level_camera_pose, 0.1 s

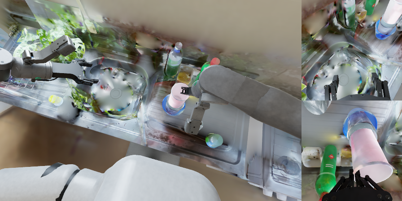R 154 548 210, 1 95 30, -99 -3 14, 3. L -225 499 275, 65 70 30, 43 0 -90, 71. Camera 923, 0 95 31, 100 0 0
R538637302501595530401497514003 L444625319565570530543500410071

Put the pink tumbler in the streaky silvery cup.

R539640302501595530401497514000 L444625319565570530543500409072
